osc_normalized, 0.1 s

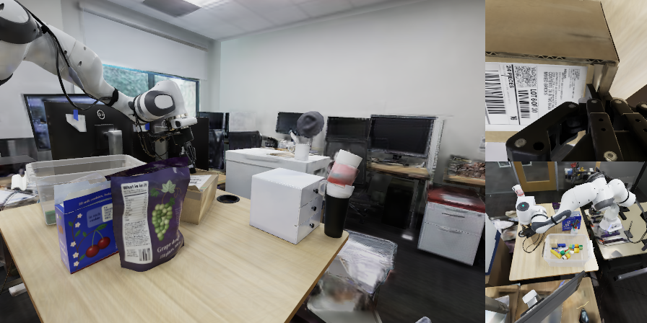R 756 82 115, 16 -25 -95, 85 53 0, 7. Camera 126 -591 351, 80 56 -21, 58 -82 4

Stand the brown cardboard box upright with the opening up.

[-0.004, 0.012, -0.014, 0.000, 0.000, 0.000, 1.00]
